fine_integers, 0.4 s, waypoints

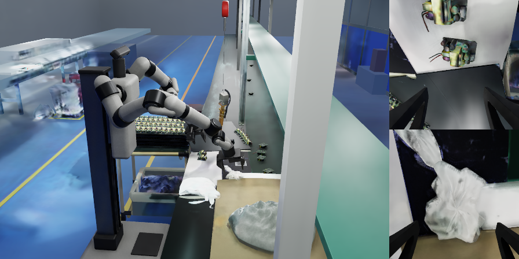R 557 -159 54, 23 24 -94, 97 -5 23, 84. L 372 113 76, 31 20 -93, -94 16 -28, 60. Camera 540 -1687 804, -10 93 -34, 99 11 0
55729,-15883,5390,-22128,-21600,-5282,8400,37201,11251,7589,-18204,20816,-829,5993

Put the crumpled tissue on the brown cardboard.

53359,-15721,2870,-21969,-21560,-4972,7314,37211,11246,7595,-18207,20824,-832,6148
